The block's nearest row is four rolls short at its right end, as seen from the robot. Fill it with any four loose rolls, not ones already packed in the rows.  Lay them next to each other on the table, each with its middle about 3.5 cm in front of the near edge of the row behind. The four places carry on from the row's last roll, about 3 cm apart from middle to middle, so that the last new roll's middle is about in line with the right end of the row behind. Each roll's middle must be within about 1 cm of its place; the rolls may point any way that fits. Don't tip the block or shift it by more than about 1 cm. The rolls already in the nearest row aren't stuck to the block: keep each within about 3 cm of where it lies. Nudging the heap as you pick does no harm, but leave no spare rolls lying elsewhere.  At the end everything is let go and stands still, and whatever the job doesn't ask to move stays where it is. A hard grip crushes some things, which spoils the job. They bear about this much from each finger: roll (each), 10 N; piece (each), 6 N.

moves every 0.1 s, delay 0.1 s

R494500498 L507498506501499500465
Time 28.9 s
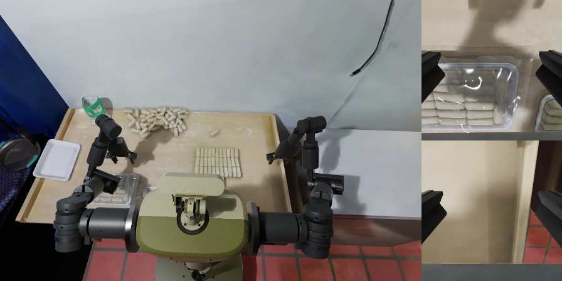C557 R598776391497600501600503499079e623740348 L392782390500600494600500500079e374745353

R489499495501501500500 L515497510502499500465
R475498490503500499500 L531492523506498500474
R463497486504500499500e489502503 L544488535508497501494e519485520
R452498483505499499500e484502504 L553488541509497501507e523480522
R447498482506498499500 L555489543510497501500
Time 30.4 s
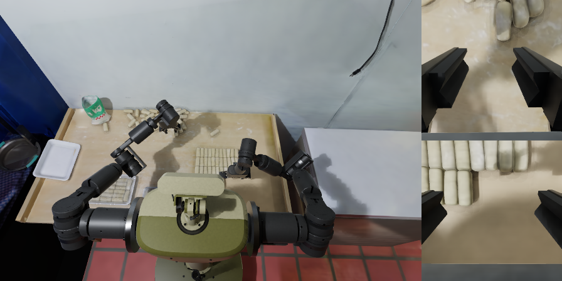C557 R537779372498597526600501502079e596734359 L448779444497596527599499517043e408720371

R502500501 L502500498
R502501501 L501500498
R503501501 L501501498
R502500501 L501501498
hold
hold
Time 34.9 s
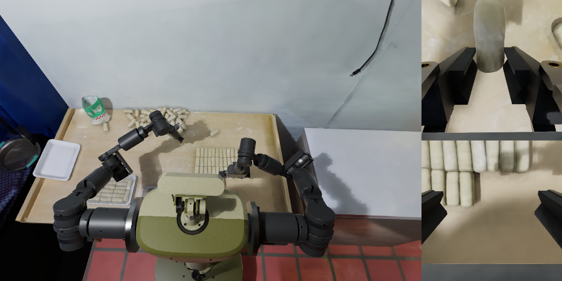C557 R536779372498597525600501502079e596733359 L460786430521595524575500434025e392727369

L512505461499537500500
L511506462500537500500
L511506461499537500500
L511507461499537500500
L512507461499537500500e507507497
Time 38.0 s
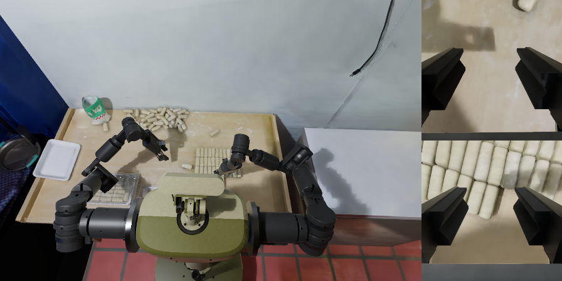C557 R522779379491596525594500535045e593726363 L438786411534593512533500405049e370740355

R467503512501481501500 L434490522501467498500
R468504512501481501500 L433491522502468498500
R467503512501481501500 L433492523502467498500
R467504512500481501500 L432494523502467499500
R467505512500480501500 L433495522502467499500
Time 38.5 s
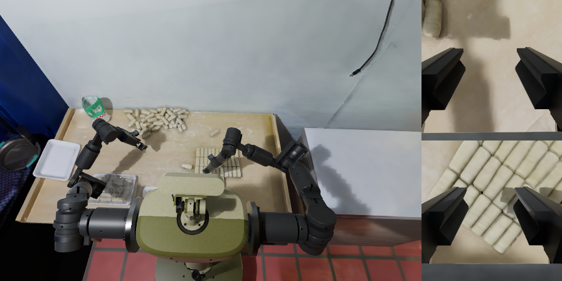C557 R505781385481596521574500567045e587723364 L402781424524592533582499443049e357743346

R468506512500481501500 L433495523503467499500
R468506512500481501500 L433496523503467500500
R467507512501481501500 L432497523502467500500
R467507512501481501500 L432498522503467500500
R470506510500483501500 L433497523503467500500e507498508
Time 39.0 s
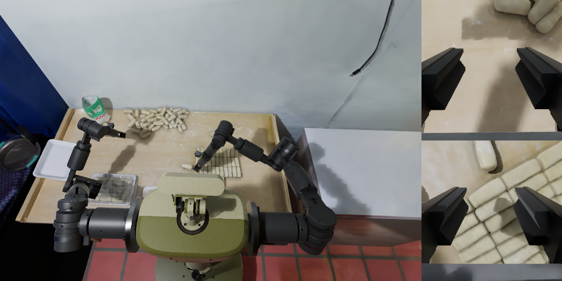C557 R488785392473595514543499590045e578720364 L367780436500590545600499502049e355742344

R473506509499485501500 L434498523502467501500e509493514
R478505507500488501500 L450502529502477501500
R482504505500491501500 L464506535502488501500
R488502503500494500500 L480506530501495500500
R493501502500496500500 L490504522
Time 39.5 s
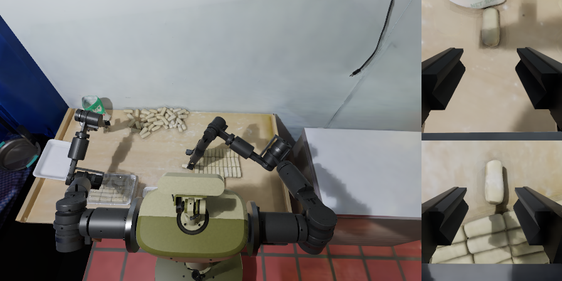C557 R478788396470595508524500597045e569718363 L342782451483588544593500538049e357737349

R497500501 L496502511
L499500503
hold
hold
R499506501 L499508504
R499512503 L499516508500499500500
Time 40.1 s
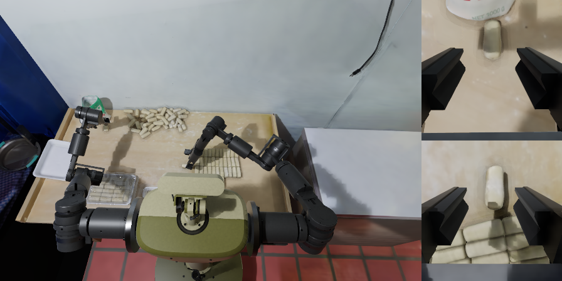C557 R477789397470595507522499598045e567718362 L341783455483588544593499538049e358735352

R497521504 L498528512500498500500
R495528504 L497537516500498500500
R494526502 L496535516
R493522501 L496529515
R494516500 L496520511
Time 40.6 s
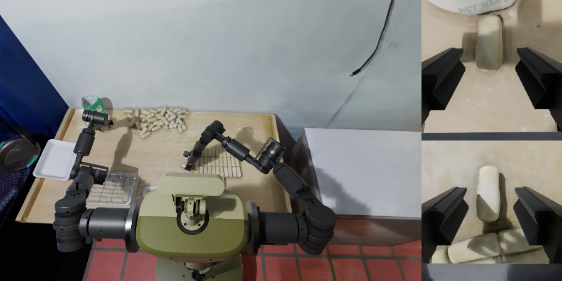C557 R474800399469595508522499598045e564720360 L339800462482588543592499540049e361735355

R496511499 L498512507
R498505500500500500480 L499505504500500500481
R500501500500501500480 L500501501500500500481
R500500500500500500486 L500499500500500500485
hold
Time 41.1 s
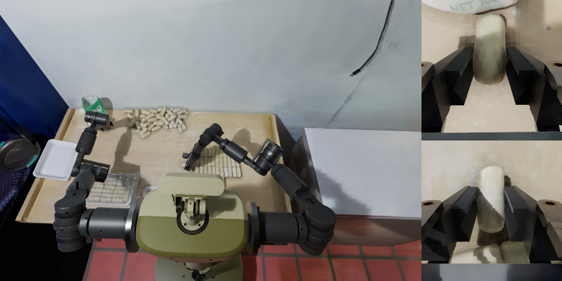C557 R473803399469595508522499598025e562721359 L339803464482588543592499540029e363733356

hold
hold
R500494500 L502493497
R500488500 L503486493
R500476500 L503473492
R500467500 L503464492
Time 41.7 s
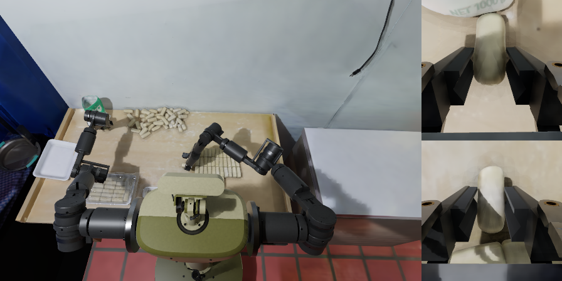C557 R473798398470595507521499598026e562720360 L340797461482589543592500539030e362733356

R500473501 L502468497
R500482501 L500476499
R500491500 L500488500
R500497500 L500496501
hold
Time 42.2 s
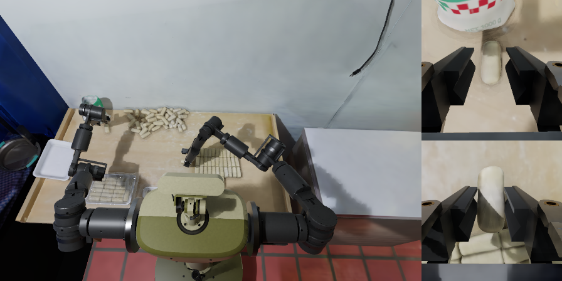C557 R473790398470595507521499598026e562716362 L341786461482588544592499540030e360731356

hold
hold
L500501499500500500520
L500500500500500500520
L500500500500500500516
L500500500500500500505
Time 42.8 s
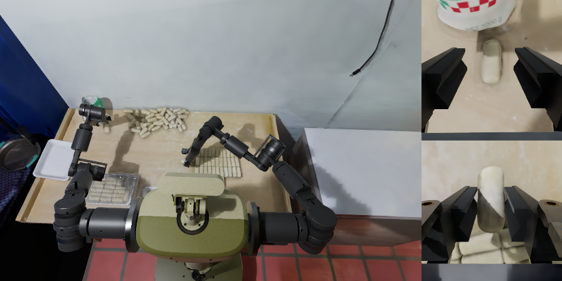C557 R473790398470595507521499598026e562716362 L341786461482588544592499540049e360732356

hold
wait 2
L500507499
L501515499
L502524498500501500500
L502530498
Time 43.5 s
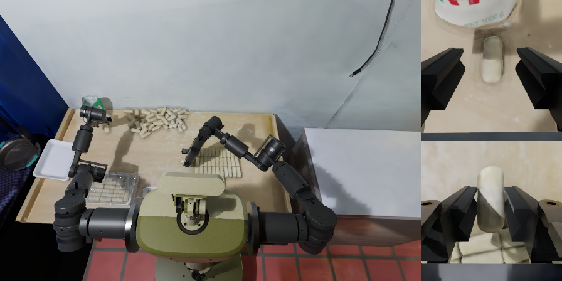C557 R473790398470595507521499598026e562716362 L341792460482588544592499539049e361733355

L500528500
L499523503500501500500
L499515504
L498511504
L499505503500500500480
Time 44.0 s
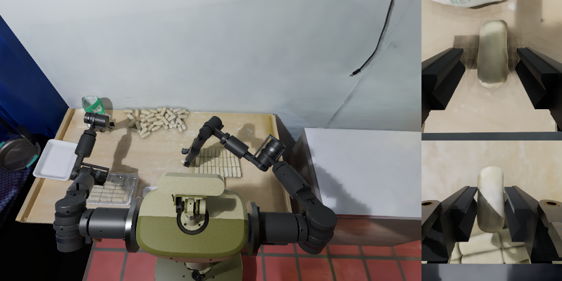C557 R473790398470595507521499598026e562716362 L340803461483588544592499539049e362736354

L500501501500500500480
L500500500500500500485
hold
hold
hold
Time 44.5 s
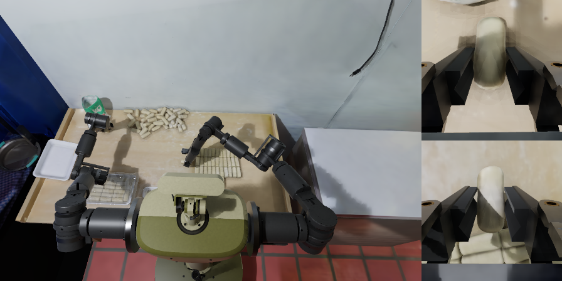C557 R473790398470595507521499598026e562716362 L340803461483588544592499539029e362736354

L501493496
L503485493
L503473492
L502464492
L501468496
L500476500
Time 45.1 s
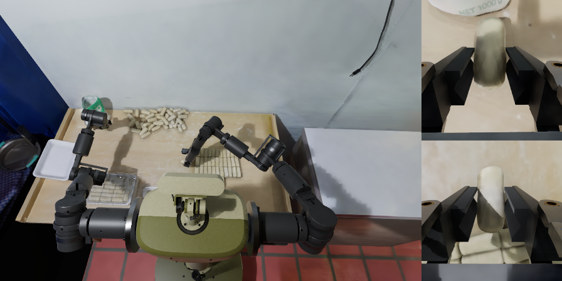C557 R473790398470595507521499598026e562716362 L342789459483588544593499538029e360735353

L500488500
L500496500
hold
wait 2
R503500499500502500500 L508500497500504500500
R506500498500504500500 L516500493500508500500
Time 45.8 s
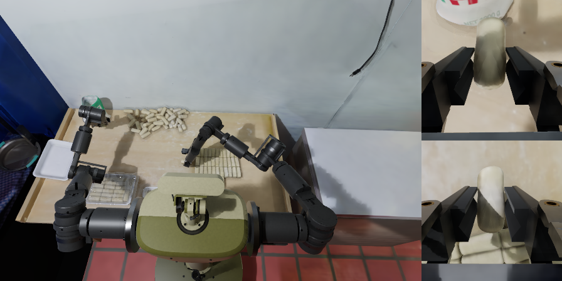C557 R473789398469595508523499597026e564717362 L343786458484588545593499536029e359735353

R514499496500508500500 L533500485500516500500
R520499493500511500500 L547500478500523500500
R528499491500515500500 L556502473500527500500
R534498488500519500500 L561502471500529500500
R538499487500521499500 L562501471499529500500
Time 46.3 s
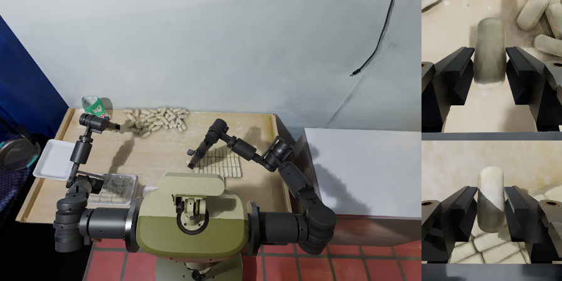C557 R484787394471595515547500588026e575721363 L368786447503588548600500494029e357742345

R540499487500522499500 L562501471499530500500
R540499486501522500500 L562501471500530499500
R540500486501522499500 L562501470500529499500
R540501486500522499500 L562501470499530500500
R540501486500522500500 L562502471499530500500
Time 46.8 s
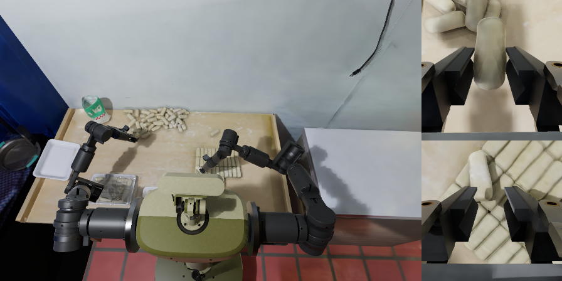C557 R505787386480595525580501560026e588727362 L400786431528588538581500441029e356745342

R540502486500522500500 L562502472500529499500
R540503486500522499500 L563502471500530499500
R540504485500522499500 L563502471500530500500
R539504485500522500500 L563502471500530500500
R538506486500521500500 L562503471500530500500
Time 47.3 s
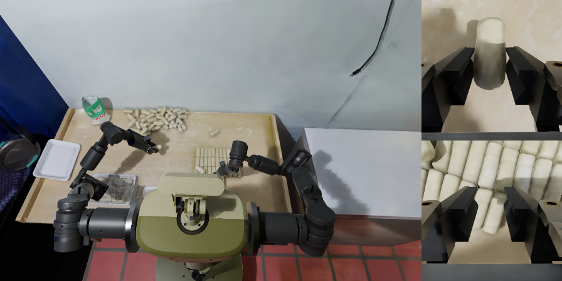C557 R526789378492595530598501522026e597733359 L434788415544588517536500407029e364744348

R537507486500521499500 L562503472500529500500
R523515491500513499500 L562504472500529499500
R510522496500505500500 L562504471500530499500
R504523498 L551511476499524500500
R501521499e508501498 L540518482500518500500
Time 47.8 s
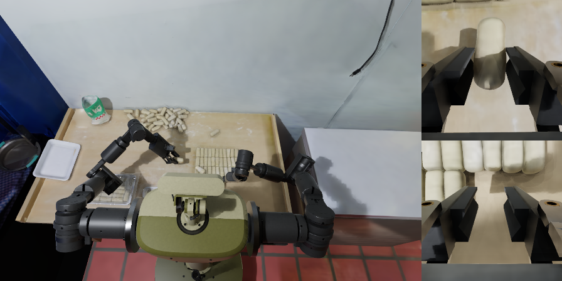C557 R537797374499595531600501501026e602738355 L465791400547588492484500401029e378742357

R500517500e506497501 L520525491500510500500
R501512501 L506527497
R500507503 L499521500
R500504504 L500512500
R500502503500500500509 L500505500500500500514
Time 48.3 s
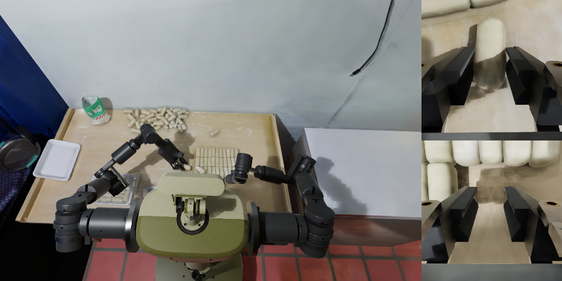C557 R537802375499595531600501500026e605739354 L469802397546588488476500403029e385744357

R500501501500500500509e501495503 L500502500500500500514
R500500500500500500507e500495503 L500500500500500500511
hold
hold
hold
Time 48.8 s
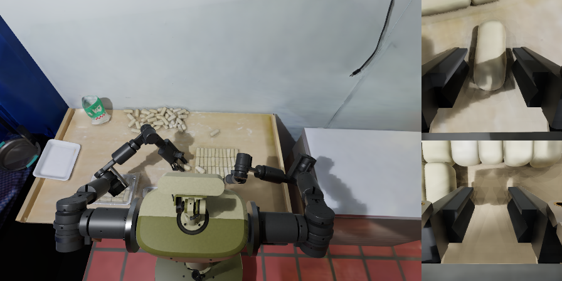C557 R537803374499595531600501501033e605738355 L469803397546588488476500403042e384744357

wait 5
R500498500 L500492500
R500496500 L500483500
R500492500 L493473505500491501536
R500488500 L486468510500483501536
R500483500e497484511 L475478517501473501527
R500479500e496481513 L469488521501465502509
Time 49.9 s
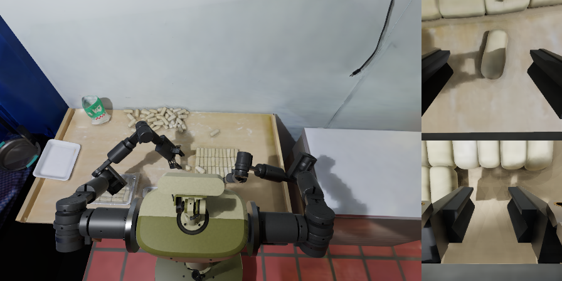C557 R537798375499595530600501500033e604735356 L465790402547588500501500400076e381744356

R497477502501498500513 L466493521500464503500
R494477502500496500513 L466492521500464503500
R485481505500490500510 L466493521500464502500
R477485508500485500500 L467494521500464502500
R473488509500484500500e491481510 L467495521499464502500
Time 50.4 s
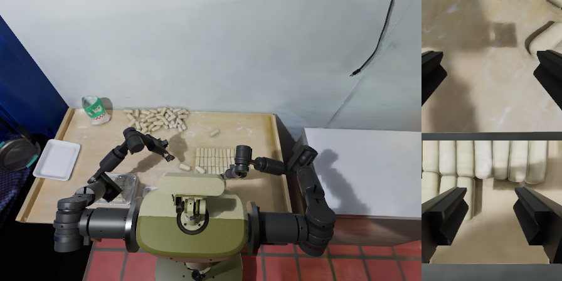C557 R532788376495595530599500515045e601727362 L446786413532590528566500425077e379749351

R472489509500483500500e491481510 L467494521499464502500
R472491509500482500500 L467496520498463501500
R472492509500483501500 L467497520498463501500
R472493509500483501500 L467498520498464501500
R472494509500483500500 L467498521499464501500
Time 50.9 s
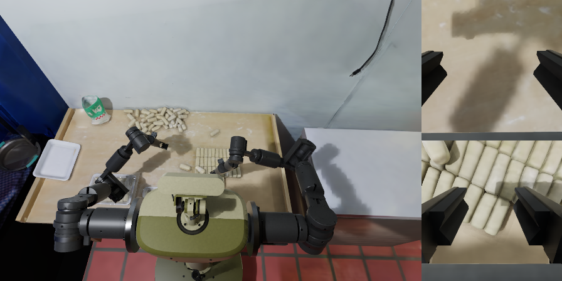C557 R517783382486595527588500547045e596720365 L429785424507592538599499485077e387749352

R472495509500483500500 L467499520498463501500
R472495508500483500500 L468500520498463500500
R476496507500486501500 L468499520499464499500
R479497506500488501500 L468499520498464499500
R484498505500490500500 L477504530498473500500
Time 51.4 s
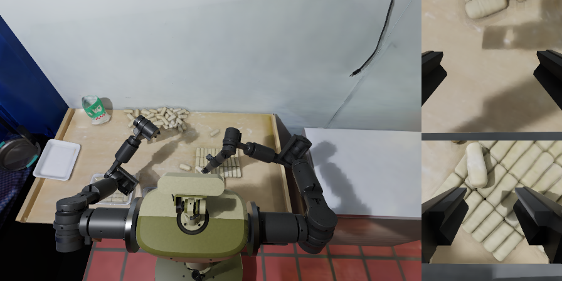C557 R504781386478595522571500570045e591717367 L411786435482594529585499553077e397743358

R487498503500492500500 L487507539500483500500
R491499502500495500500 L495506532500492500500
R494499502500497500500 L501504523
R497500501 L502501512
L501499504e495496503
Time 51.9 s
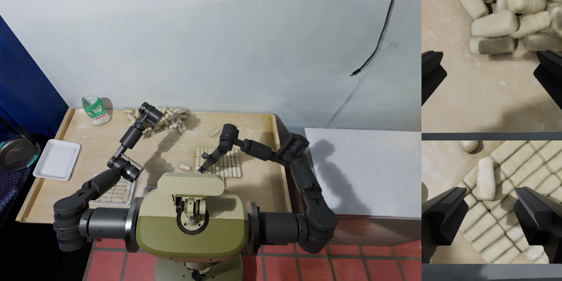C557 R500781387477595520565499576045e588716367 L408789449478594526576500565077e401732366

L500500500e494499501
hold
hold
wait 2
R497506500
R494512501
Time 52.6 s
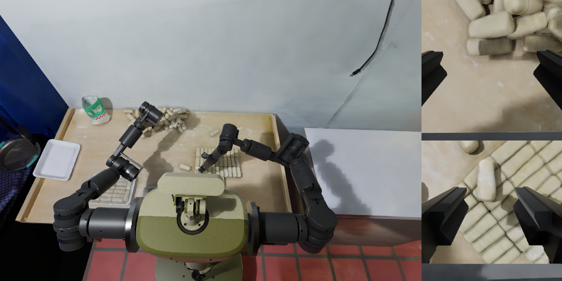C557 R499781388476595521565500576045e587717367 L408789449478594526576500565077e400731366

R490521503500499500500
R488530504
R490529504
R493525503
R495518503
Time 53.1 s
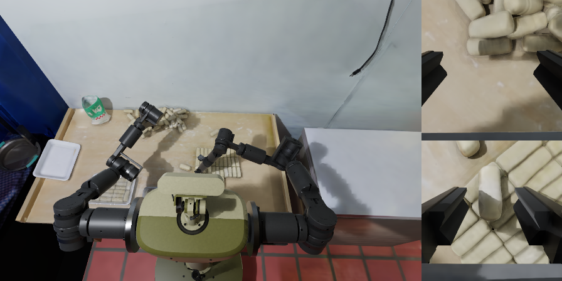C557 R494794390476595520564500577045e584721365 L408789449478594526576500565077e400731366

R497512502
R499505501500500500480
R500502500500500500480
R500500500500499500485
hold
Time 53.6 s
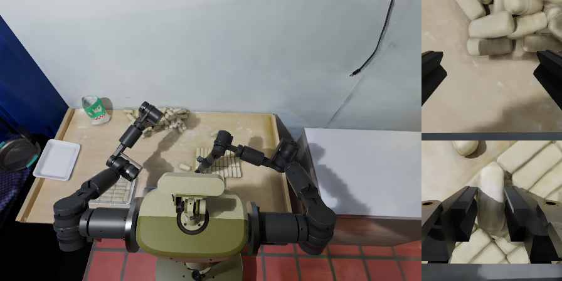C557 R493797391476595520563499577025e583723364 L408789449478594526576500565077e400731366

hold
hold
R499490500
R500480500
R500476500
R500476500e497493503
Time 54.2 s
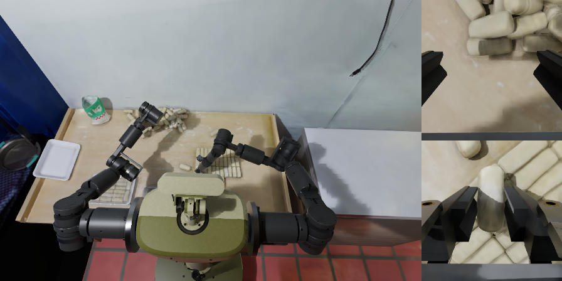C557 R493791390476595520563500578025e583721365 L408789449478594526576500565077e400731366

R500486500e498498501
R500496500
hold
hold
R507500497500504500500
R513499495500508500500
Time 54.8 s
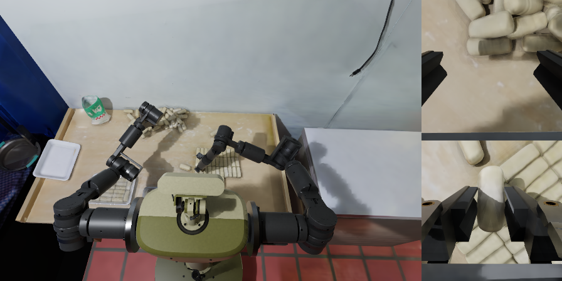C557 R493787389476595520565500576025e584720365 L408789449478594526576500565077e400731366

R530499490500517500500
R544498484500525500500
R555500481500529499500
R560502479500531499500
R561507478500532500500e525520490
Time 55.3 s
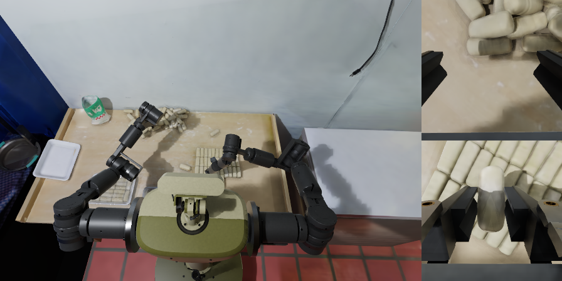C557 R517786381487595529593501537025e594724363 L408789449478594526576500565077e400731366

R560510478500532500500e523522488
R544520484500523499500
R527528490500514499500
R513530495500507500500
R504528499
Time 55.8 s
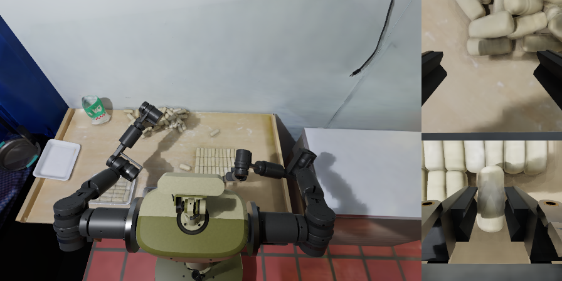C557 R536797374499595531600501501025e603733358 L408789449478594526576500565077e400731366

R501519502e505500499
R500511504e503495503
R500504504500500500509
R500501502500500500509
R500500500500500500507
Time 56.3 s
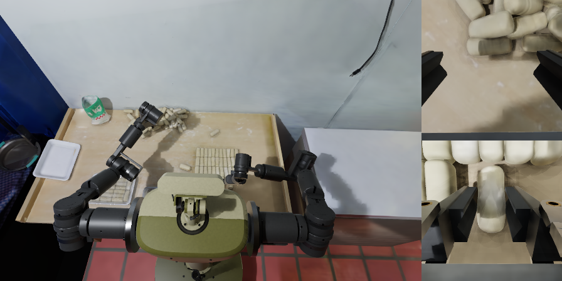C557 R537803374499595530600501501032e606734357 L408789449478594526576500565077e400731366

hold
hold
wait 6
R500491500
R500482500
R487473505500491500517
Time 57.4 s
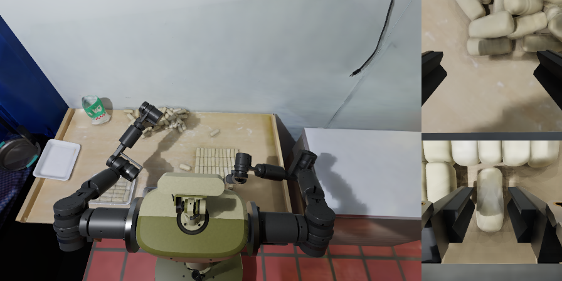C557 R537800374499595531600501501033e604732358 L408789449478594526576500565077e400731366

R473467510500483500517
R455474517500473500513
R443484521500465500500e479475514
R439489521500464501500
R438492521500464501500
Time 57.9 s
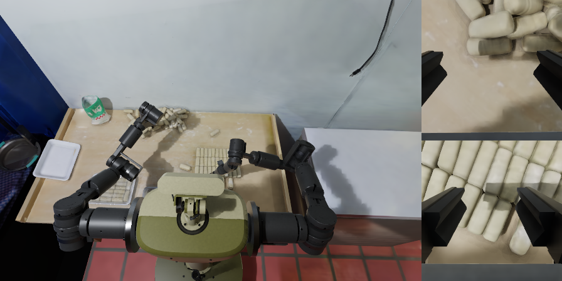C557 R510788385482595525581500559049e593721365 L408789449478594526576500565077e400731366

R438496521500464501500
R439498520500463501500
R442499518499466501500
R445500517499469501500e450493494
R461500511500478501500e460495493
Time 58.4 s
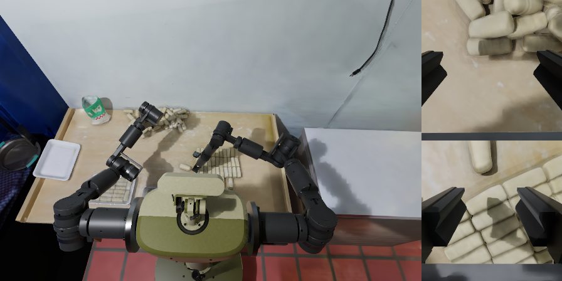C557 R483788395471595511532499595049e578716366 L408789449478594526576500565077e400731366

R475500505499488500500
R488500502499494500500
R496499500
hold
hold
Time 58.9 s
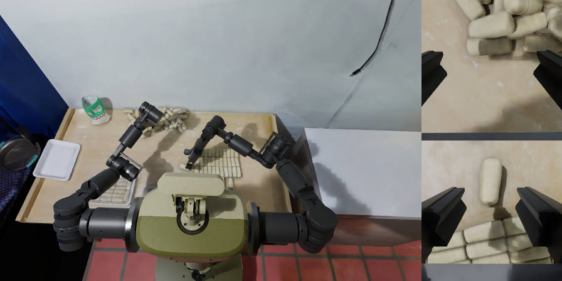C557 R477788396470595507521500598049e567714364 L408789449478594526576500565077e400732366

hold
R498504500500501500500 L502508498500499500500
R496507500501502500500 L504517495500498500500
R493514501501504500500 L504529495500498500500
R490521501500505500500 L504537496500498500500
R491523501499503500500 L498533501
R492522500 L493526507e491499501
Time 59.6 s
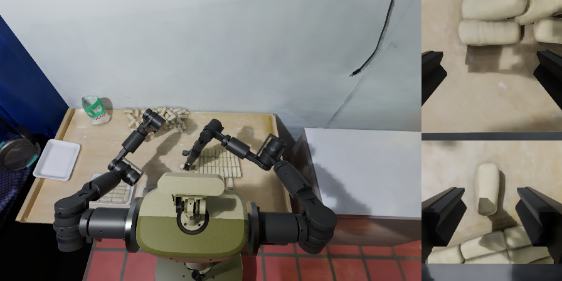C557 R473795398470595509528500596049e564716362 L409803447477594525574500568077e401735364

R494518500 L490513511e490492505
R495515501 L488504511
R496511501 L490499511
R497508500 L491499510
R499504500500500500480 L495499506501499500486
